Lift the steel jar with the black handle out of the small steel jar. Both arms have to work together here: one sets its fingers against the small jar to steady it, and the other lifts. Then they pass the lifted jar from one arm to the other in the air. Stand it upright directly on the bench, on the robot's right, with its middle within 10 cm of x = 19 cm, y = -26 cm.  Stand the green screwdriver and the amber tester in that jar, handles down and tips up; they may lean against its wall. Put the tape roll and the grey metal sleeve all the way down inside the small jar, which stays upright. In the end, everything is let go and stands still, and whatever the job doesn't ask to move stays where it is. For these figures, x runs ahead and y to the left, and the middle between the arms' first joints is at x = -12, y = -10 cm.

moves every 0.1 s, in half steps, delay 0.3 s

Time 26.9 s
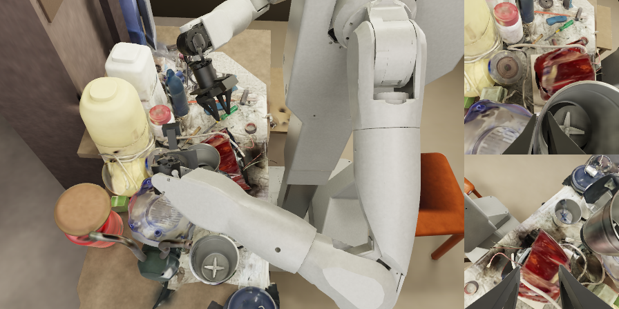C557 R500703411540578451431490428039e522696530 L469706378502575566599490509011e564678293

R513540544504496508500e515472554
R521550556506494508500e524466565
R511536550508498506500
R503532544506500508495
R513542542504500510495
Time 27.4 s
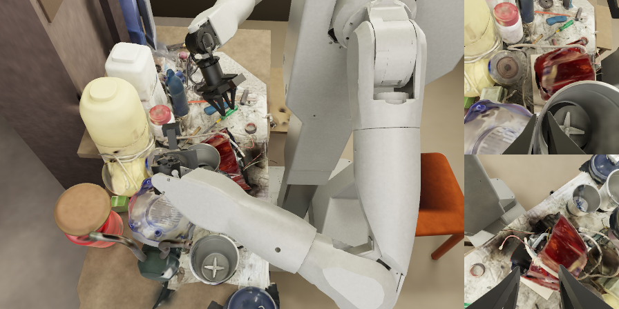C557 R502713424537583457435489424039e524689544 L469706378502575566599490509011e564678293

R521552552506500510500
R521544546506500504500e531480541
R519542540504502506500e531482537
R513544542504504512500
R519552550506504514500
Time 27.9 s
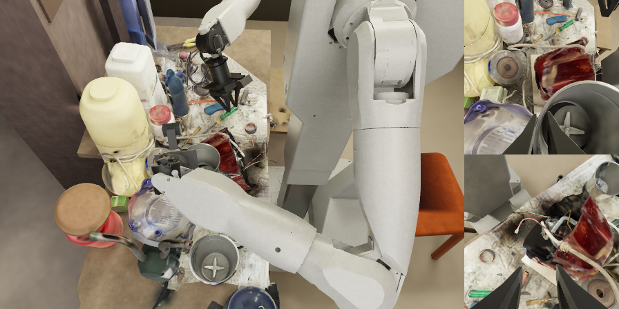C557 R504723435530588462436489424034e532684554 L469706378502575566599490509011e564678293

R523542541508502504500
R523542537506502504500
R517546536504504510500
R521558548506504512500
R527544541506502504500
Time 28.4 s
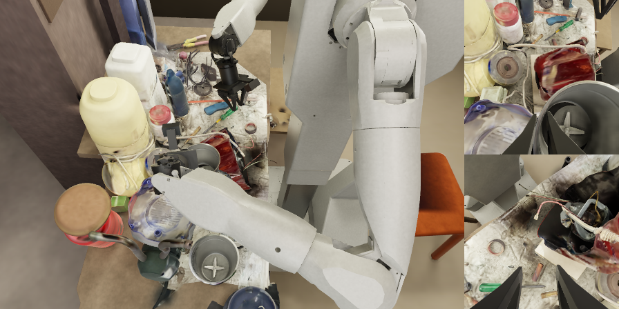C557 R507732443522591465435486425034e540680563 L469706378502575566599490509011e564678293

R525544537506504506500
R519550540506504510500
R521558546506504512500
R525544537506504504500
R523544533504504504500
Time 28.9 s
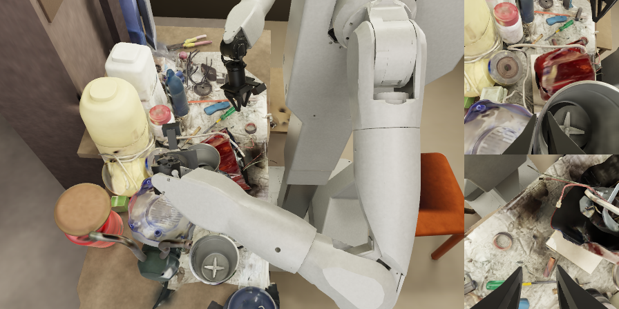C557 R509743452509594467435481427034e548677568 L469706378502575566599490509011e564678293

R517552538504504508500
R515558544506506510500
R525548539508504504500
R519542522
R508538508502502502500
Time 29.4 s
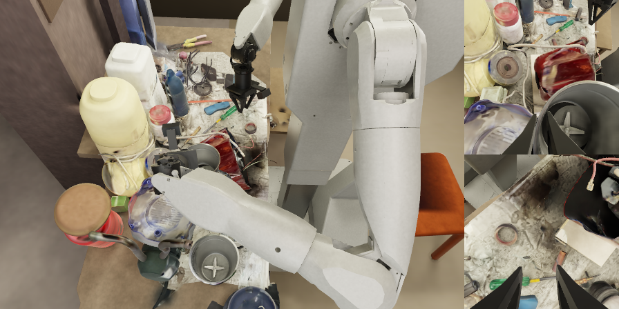C557 R513754460502595470434479428034e555675572 L469706378502575566599490509011e564678293

R504534504e516516492
R506530502e516514492
R512526500500500500500
R508520500
R506518500
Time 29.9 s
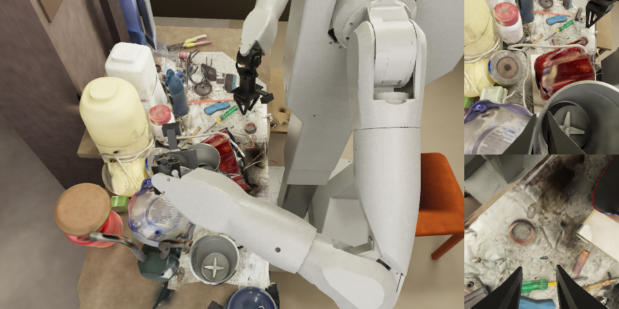C557 R515763464500596473433480429034e558675572 L469706378502575566599490509011e564678293

R506518500
R508518500500500500500
R506516500
R506512500
R504506500
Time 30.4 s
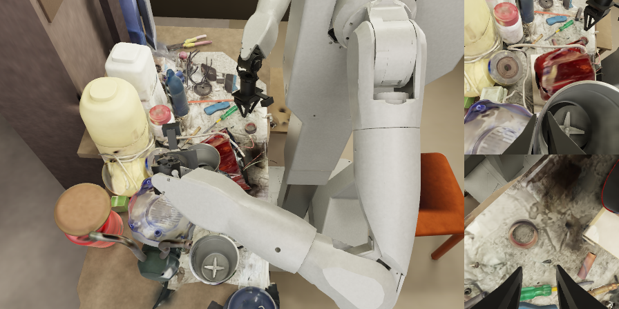C557 R515767465498596473433479429034e560676571 L469706378502575566599490509011e564678293

R504502498
R504502498
R504502498
R504502498
hold
hold
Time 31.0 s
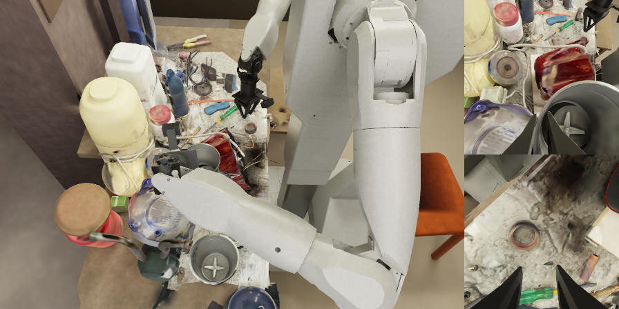C557 R516768465498596473433479429034e560677571 L469706378502575566599490509010e564678293

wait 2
R502528494
R506558488502500502500
R508550486
R514548482
R506558484
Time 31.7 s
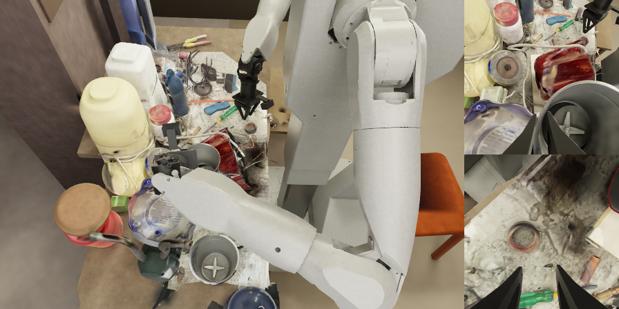C557 R515773464497596474433479428034e560679569 L469706378502575566599490509010e564678293

R500544492
R502528494
R504516492
R500520496500502500478
R500522496500502500478
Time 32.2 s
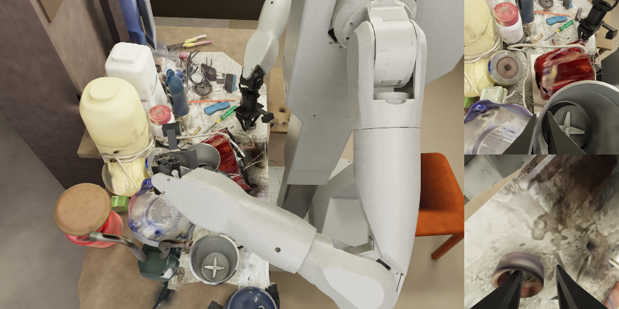C557 R517784461498597474433479429034e560685564 L469706378502575566599490509010e564678293

R502514496500500500477
R502506498500500500489
R502506502500500498490
R502506502500500498490
R502506502500500500490
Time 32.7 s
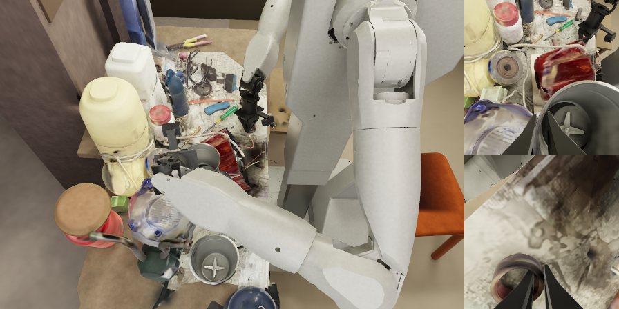C557 R517787460497596474433479429010e560687563 L469706378502575566599490509010e564678293

R502476506
R502446508
R500424510
R498422514
R488450512e506482516
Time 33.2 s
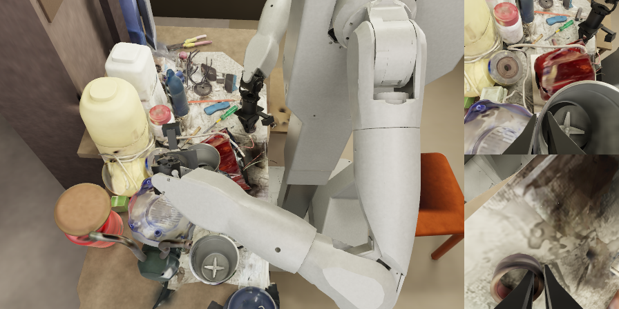C557 R518783460498596473434479428010e560685564 L469706378502575566599490509010e564678293

R488480508e506494506
R498500504
R510504502
R504500502
hold
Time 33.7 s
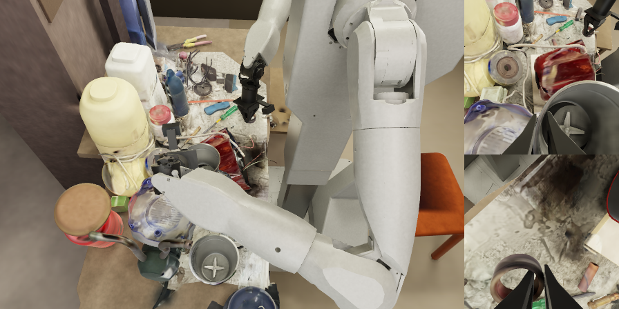C557 R516773462496596473433478429010e561681568 L469706378502575566599490509010e564678293

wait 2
R480482518500496500490 L519492522504506504491
R463466535498492500490 L537482543510512506491
R447456549498492502490 L549476557512514508491
R453468539500496506490 L535490539508508504491
R461468535500496504490 L533490535508508504491
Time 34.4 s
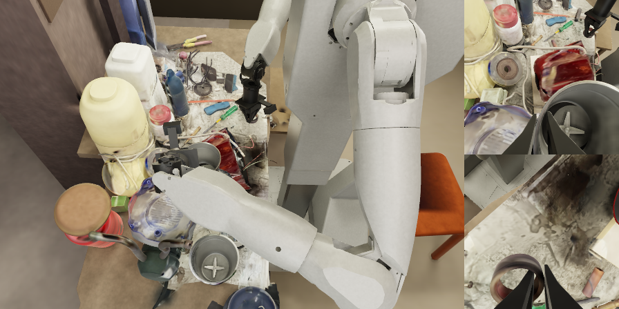C557 R517771463501596472435479427010e561679569 L471704382502573568600493505010e564679293

R465464533498492500490 L537486541510510506491
R457454541496490500490 L545478553512514508491
R457468537500496504490 L535486539508510504491
R457468537500496504490 L533488537508508504491
R461464535496492502490 L537486543508510508491
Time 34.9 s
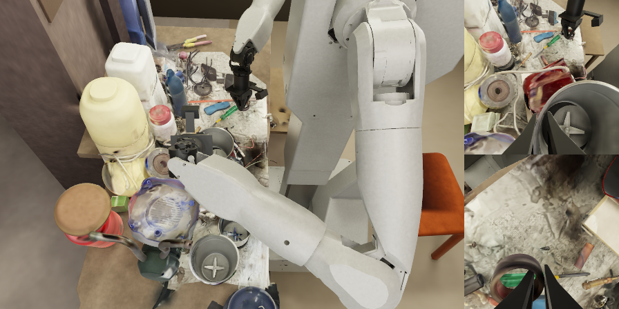C557 R508762472502595470440477423010e559671575 L481699393505568573600498495010e567681295

R457458543496490500490 L547480557512514508491
R459468539500494504490 L535488539508510504491
R455468537500494506490 L529492539506508504491
R457466539498490504490 L533492547506510506491
R455462547498490502490 L543488561510516508491
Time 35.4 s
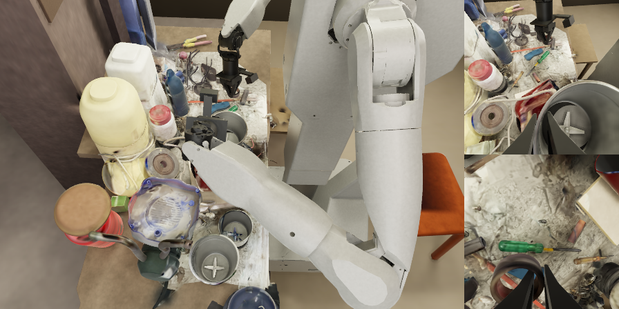C557 R497753481501595469445474421010e558663579 L490695403510563577599502486010e569685298

R461474541 L529488543508510506491
R457474541500494506490 L519496542504510506491
R459472543498488504490 L523502551502512506491
R453468551496486504490 L532500565504516506491
R461476541498494506490 L521494546506510504491
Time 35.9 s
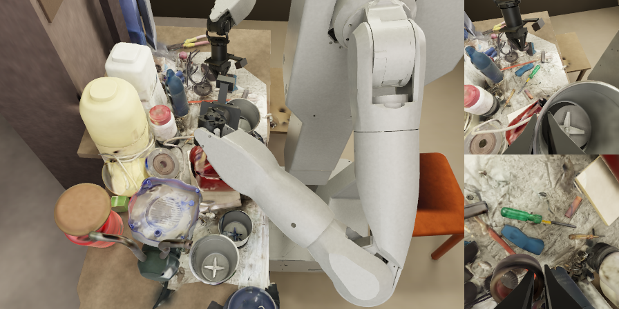C557 R489747489501595468452473417010e557656582 L497694413514560579597507477010e568689301

R457478545500492508490 L513502544502510504491
R459482549498486506490 L515514554500512504491
R453478555498482508490 L522518568500516502491
R463486543500492506490 L511504548502510502491
R459482547500492508490e504494504 L503510544500508502491
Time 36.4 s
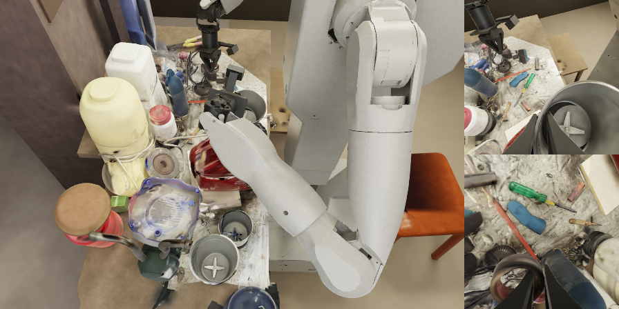C557 R481742498503594465463469413010e556652584 L504697426522560577593509466010e563694307

R459484549498486508490 L505522552498512502491
R457486557498482508490 L516530566496516502491
R477496541500490502490 L505512548500508502491
R488496516 L501512544498508502491
R494496504 L503528552494512500491
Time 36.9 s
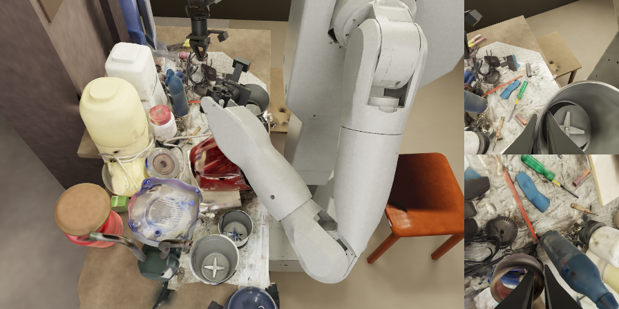C557 R471738511501594465476466409010e556650585 L509703439532562572589508454010e555700316

R498496498 L510540566492516500491
R498496498 L504534572496514500491
R498496498 L504534568494514500491
L500538564492514500491
Re494488502 L500540564492514500491e445506553
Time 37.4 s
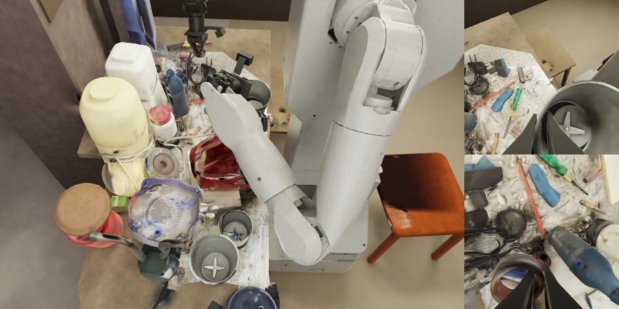C557 R469739514501594466477467409010e556649585 L512710451539565565583505444010e546705328

Re492488502 L502538566494514500491e443502553
R494494502 L497536560494514502491
R494496504 L495538560492514502491
R504504502 L501540562492514500491
R504506500 L503536560494512500491
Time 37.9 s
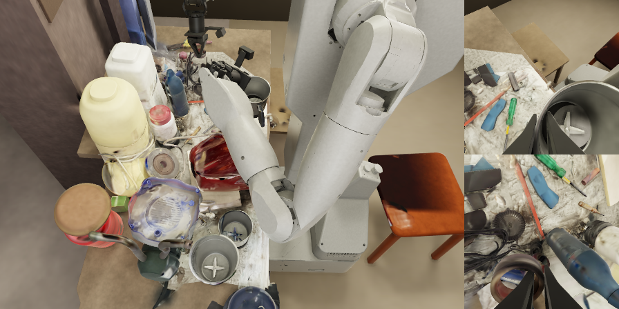C557 R469738514501594465477466409010e555648585 L513722465547570554575500434010e535707341

R504504500 L505540560494514500491e453494555
L505544560492514500491e449490557
L497538552494512500491
L493534548496510500491
L503540544496510500491
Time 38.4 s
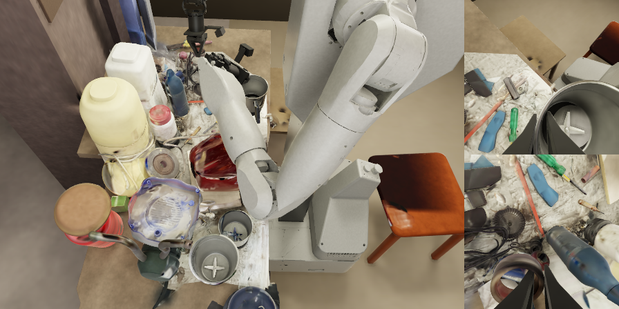C557 R469738514501594465477466409010e555648585 L516734478554573542567493426010e526708355

L507542540494510500491e473492543
Re494488502 L507524528498506500491e473488527
Re494488502 L496518516
R494494502 L490518508
R492492500 L498526504
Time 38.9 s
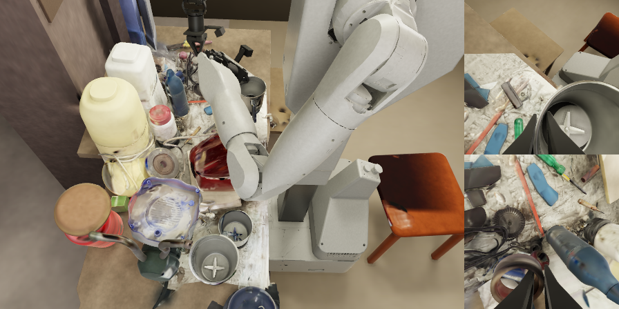C557 R469738514501594465477466409010e555647585 L517743487558574534561489421010e521707364

L504526504
R506506500 L508518506500502498491e494498506
R504504500 L506518508e492496506
L506516506
L496512508
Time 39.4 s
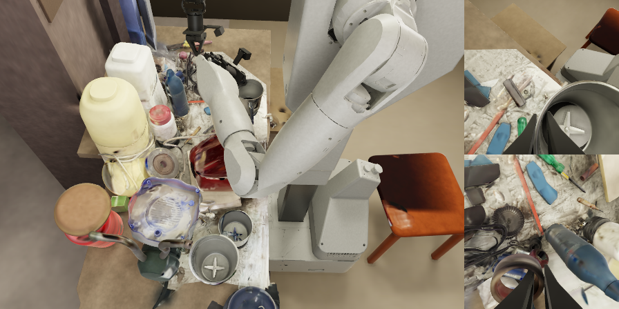C557 R469738514500594465477466409010e554646586 L514747487556575535562490422010e519706366

L498508506
L500504506
L504502506
L504502506
L504500506
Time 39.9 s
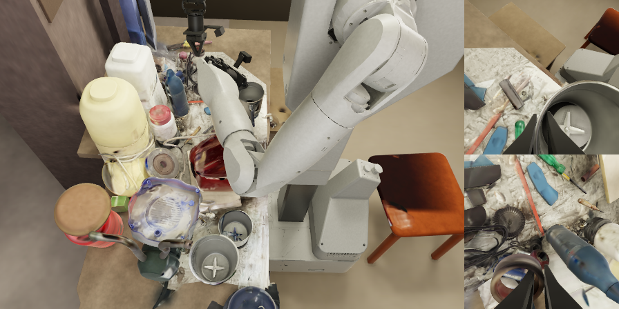C557 R469738514500594465477466409010e554646586 L515750487557574534561489422010e519706366

L504500504
L504502504
L504500504
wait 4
L498526500498500502491
L496550500496500504491
L496554498494500504491
L500548496
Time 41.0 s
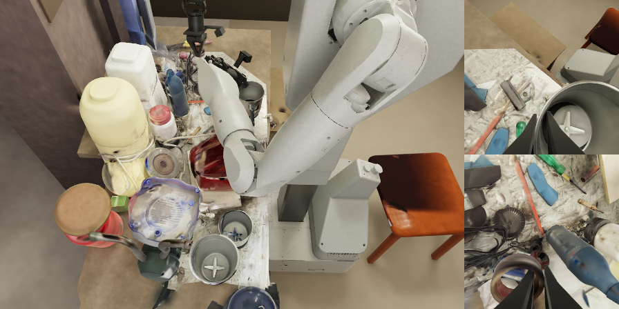C557 R469738514501594465477466409010e554646586 L515751488557575535561491421010e519706367

L500532498
L498524502
L500522502
L500522502
L502514500500500502527
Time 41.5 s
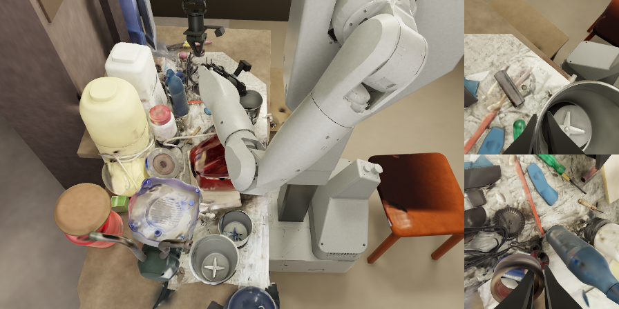C557 R469738514501594465477466409010e554646586 L514762488555577532561489421010e520707368

L502506498500500502527
L502506496498500500522
L500508496
L498508496
L500508496
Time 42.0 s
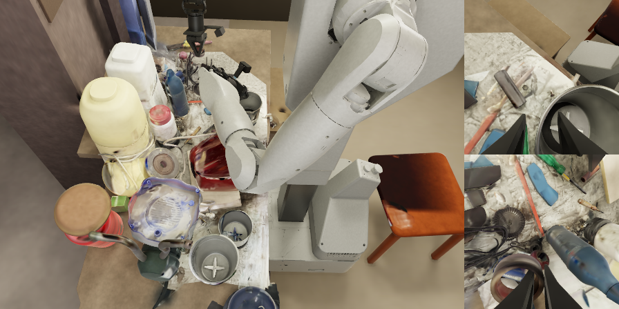C557 R469738514501594465477466409010e554646586 L514763488555577533561490421036e520707369

L500506496
L492482492
L486456488
L480440488
L472434489
L468436487
L476438487
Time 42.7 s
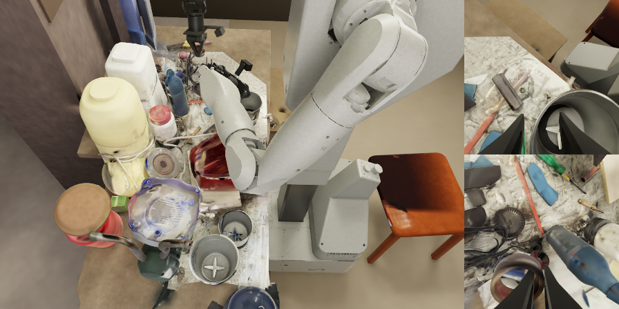C557 R469738514501594465477466409010e554646586 L515758488556576532560489421036e519707368

L484464490
L490486496
L496498496
L496500496
L496502496
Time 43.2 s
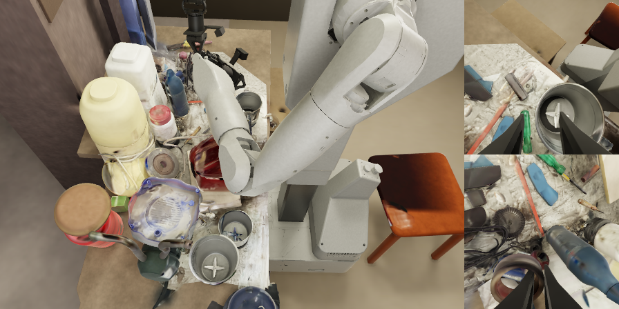C557 R469738514501594465477466409010e554646586 L510746486555577533560491421036e515704366

L498502496
hold
hold
hold
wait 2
L493484476504492500500
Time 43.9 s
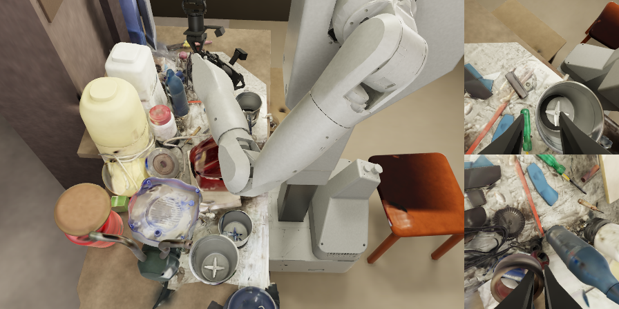C557 R469738514501594465477466409010e554646586 L510746486555577533561490421036e516704363

L485470450508484500500
L478464430508478500500
L485484446504484500500
L493484450504486500500
L493472450508482500500
L491458442510480498500
L487482448504486500500
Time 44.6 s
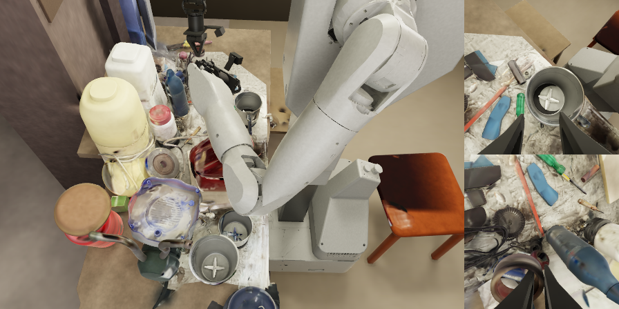C557 R469738514501594465477466409010e554646586 L505741474550575543571493430036e520703349

L487486448504484500500
L489474446506482500500
L493460440510480498500
L491482448504486500500
R503492472e486496498 L491486450504484498500
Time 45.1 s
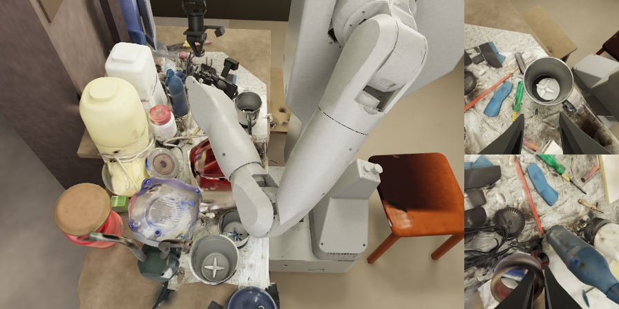C557 R469738514501594465477466409010e554646586 L502731463543571556581498441036e527701335

R509484442502498500491e478504495 L489476446506482498500
R506472422502496500491 L489460440510480500500
R496474436 L491482448504486500500
R501480442498496500491 L493484452504486498500
R509484440 L491474448506482498500
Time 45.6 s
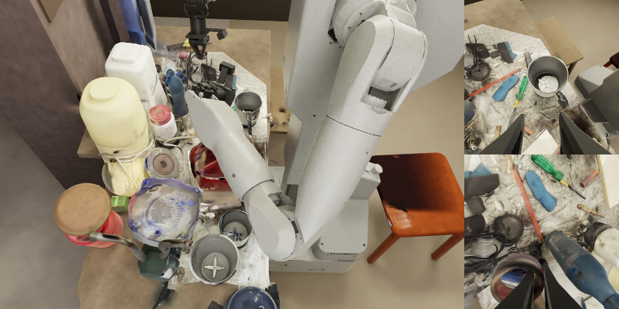C557 R471736507502594467477468408010e552646585 L498723449534567567589501454036e536698322

R508480430502496498491 L487464438508478500500
R507482440 L491482448502484500500
R504482436 L495486452504484500500
R506482436 L491476450508482500500
R508480428502498500491 L488468436508478498500
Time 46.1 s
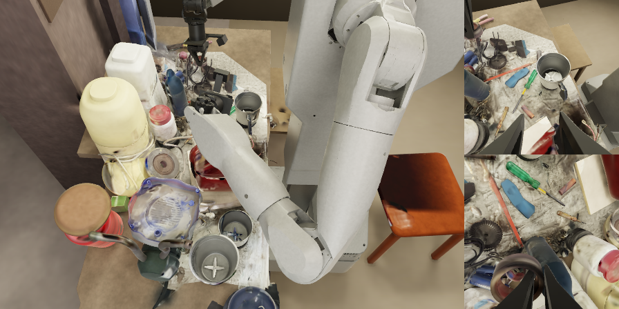C557 R472732492504594466479468408010e547651582 L494716436523564574595502468036e546692309

R507482440 L491486448502484498500
R509484438498494498491 L491488452502484500500e543478469
R511484438 L487480450506480500500e549474469
R510480428 L485474442508476500500
R507484442500496500491 L495492454502486498500
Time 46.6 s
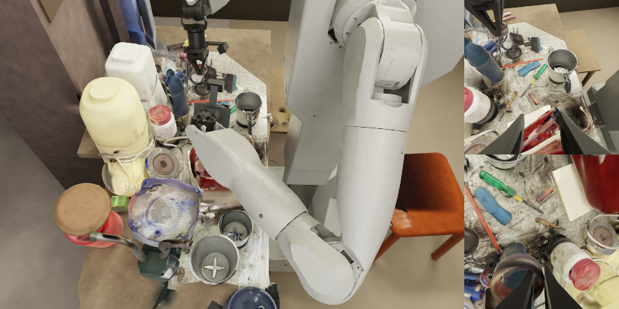C557 R474727478504594467480468407010e540656577 L490711424511560579599503484036e556684299

R511482440e471534471 L493494456502484498500
R508482436500496498491e467538465 L485482454504480498500
R512482426 L483478444504476500500
R511488440 L493494458502484498500
R511486442500496498491 L495496462502484498500
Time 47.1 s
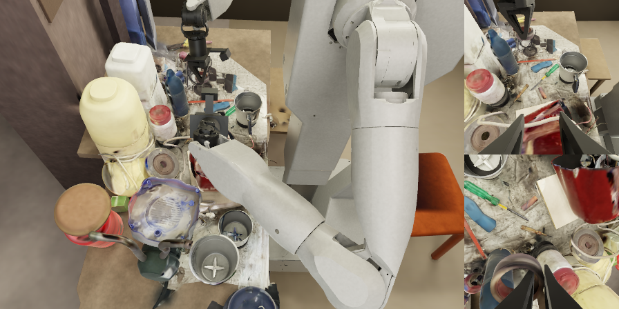C557 R475723465505595469480470406010e532662571 L485704413496555584600503503036e565677292

R511484438 L487492460504480498500
R510480424502496500491 L479488448504476500500
R509486438 L491498464502484498500
R511488442 L493500468502484498500
R511488438500498498491 L487494462502480498500
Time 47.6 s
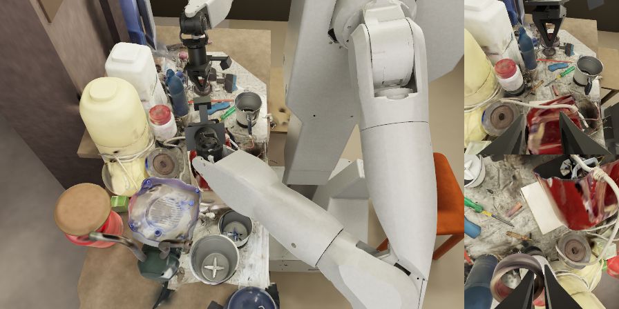C557 R477720449507595469481471406010e525668563 L479700401481552583598503521036e573669286

R514488426 L479490452502474498500
R510488436498494500491e473530451 L491502470502484498500e534502503
R511492442e475528451 L493504474502484498500e536512509
R513496440500496498491 L485500466502478498500
R514496426 L475496455502474498500
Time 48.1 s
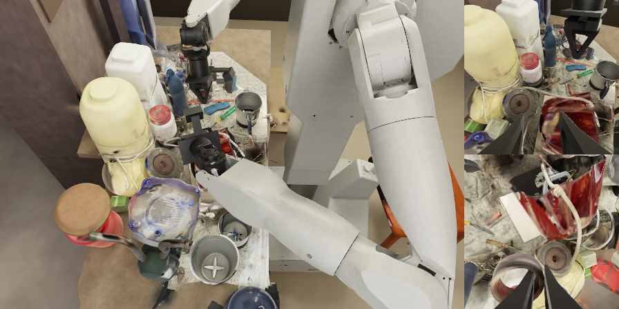C557 R481716433509594468484470406010e516674552 L474697391467552579593503537036e580664284

R515494438 L489502472502484496500
R515498442500494502491 L487502474502482498500
R513500440 L477500467502476500500
R514502428500496502491 L473498459502474500500
R515496438e469502453 L485500474502484498500
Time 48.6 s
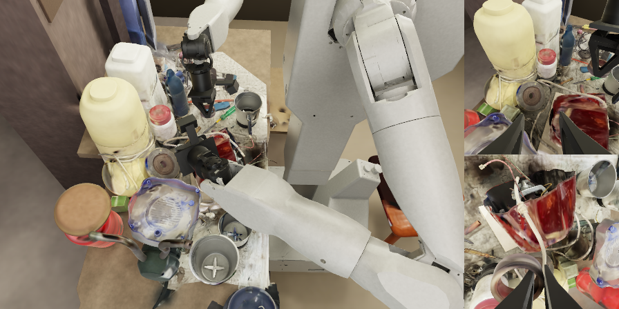C557 R484716420510594468486469406010e510680539 L470697383455552573586501552036e587666286

R515502442498494500491e469500455 L483502472502482498500
R509504442 L475500467502476498500
R510508430500496504491 L471500461502472500500
R517502440498494502491 L483502476502482500500
R521510443498494502491 L481502476500482498500
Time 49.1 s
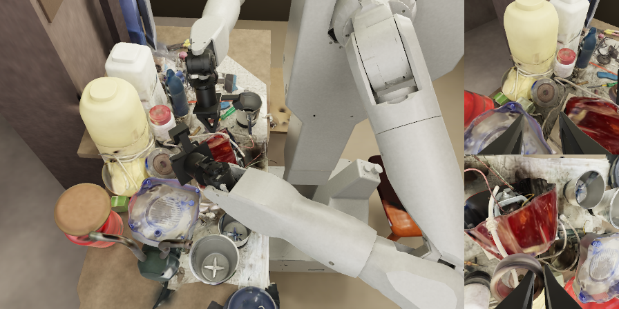C557 R486717406511594468488470405010e504682528 L464696375442551564574500567036e591671289

R519518440498496502491 L473502469500478498500
R518522432498496504491 L467498463500474500500
R523516443496494500491e489508456 L475496475500482502500
R523520447496494500491e493508460 L477498477500482500500
R519528448498496504491 L473500471500478500500
